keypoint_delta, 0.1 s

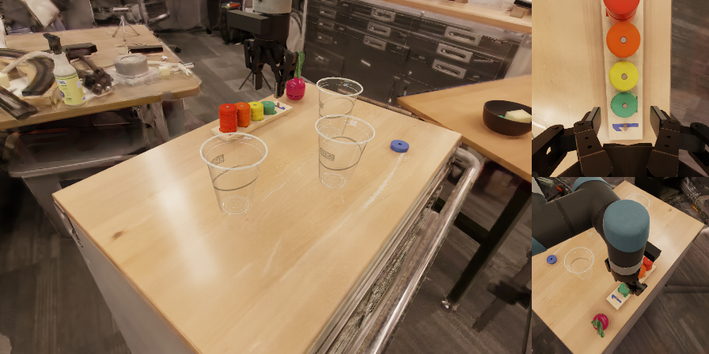R 15 276 688, 0 100 0, -73 0 68, 55. Camera 349, 2 61 79, 100 -4 0

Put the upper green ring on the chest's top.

R499525500503499496497499502
